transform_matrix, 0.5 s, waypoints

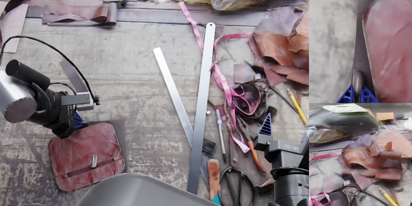R 434 -215 200, 95 15 -29, 16 -99 0, 103. L 286 294 18, 19 -32 -93, -85 -53 1, 10. Camera 129 1 861, 33 13 -94, 37 -93 0
right matrix: 0.284 0.161 0.945 0.434 0.047 -0.987 0.154 -0.215 0.958 0.001 -0.288 0.200; gripper: 0.103
left matrix: 0.492 -0.849 0.190 0.286 -0.786 -0.528 -0.322 0.294 0.374 0.009 -0.927 0.018; gripper: 0.010

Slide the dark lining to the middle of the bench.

left matrix: 0.488 -0.850 0.196 0.286 -0.786 -0.526 -0.324 0.295 0.379 0.004 -0.926 0.020; gripper: 0.022
